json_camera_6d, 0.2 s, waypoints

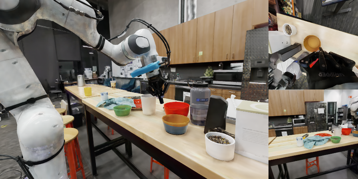R 130 56 619, 27 96 -1, -74 22 63, 0. Camera 294, -6 -99 -16
{"arm": {"position": [0.130, 0.056, 0.619], "rotation": [-0.613, 0.159, -0.774, -0.744, 0.216, 0.633], "gripper": 0.000}}

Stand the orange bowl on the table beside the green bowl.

{"arm": {"position": [0.130, 0.056, 0.619], "rotation": [-0.613, 0.159, -0.774, -0.744, 0.215, 0.633], "gripper": 0.030}}
